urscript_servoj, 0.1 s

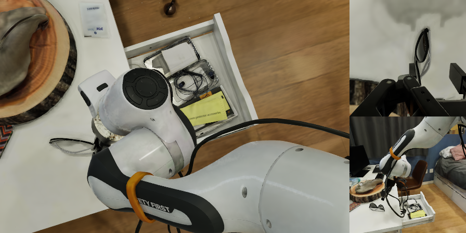R joints 29 32 5 -109 33 153 -46, 551 417 114, 5 40 -91, -79 58 21, 48. Camera 426 294 1004, 9 -5 -99, -51 -86 0
servoj([0.5089, 0.5525, 0.0928, -1.9042, 0.5782, 2.6746, -0.8022])
rq_move(116)

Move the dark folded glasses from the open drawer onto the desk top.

servoj([0.5102, 0.5607, 0.0931, -1.8954, 0.5761, 2.6767, -0.7990])
rq_move(115)
